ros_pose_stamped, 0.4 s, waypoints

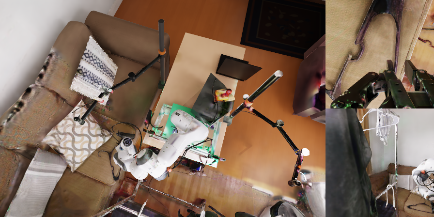R 221 -459 58, 3 -23 -97, -23 95 -23, 22. Camera 361 -39 1780, -33 -13 -93, -36 93 0
pose: {position: {x: 0.2208, y: -0.4594, z: 0.0582}, orientation: {x: -0.115, y: 0.986, z: -0.117, w: 0.001}}
gripper: {position: 0.0215}

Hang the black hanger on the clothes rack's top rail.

pose: {position: {x: 0.2189, y: -0.4668, z: 0.0183}, orientation: {x: -0.104, y: 0.988, z: -0.118, w: -0.005}}
gripper: {position: 0.0216}
